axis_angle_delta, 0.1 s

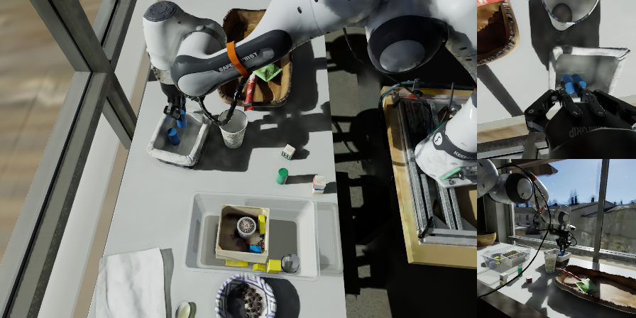R 776 -62 111, 4 4 -100, 18 98 4, 29. Camera 560 485 904, 3 -46 -89, -100 -7 0

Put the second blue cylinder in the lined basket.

position: 0.6 -0.4 -1.7; rotation: -0.89 0.30 -0.36 2.8; gripper: 0.0
